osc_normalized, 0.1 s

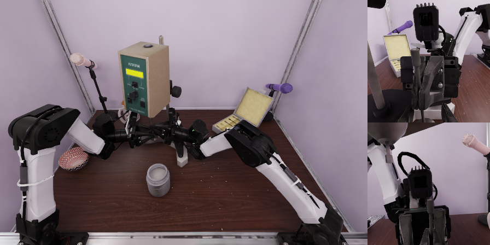R 365 124 184, 1 95 32, 100 0 -3, 3. L 359 128 156, 9 -100 3, -100 -9 -1, 30. Camera -166 -3 641, 77 0 -63, 0 -100 0

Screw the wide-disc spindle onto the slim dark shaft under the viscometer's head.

[0.000, 0.000, 0.000, 0.000, 0.000, 0.000, 1.00, 0.000, 0.000, 0.000, 0.004, 0.003, -0.001, 0.37]
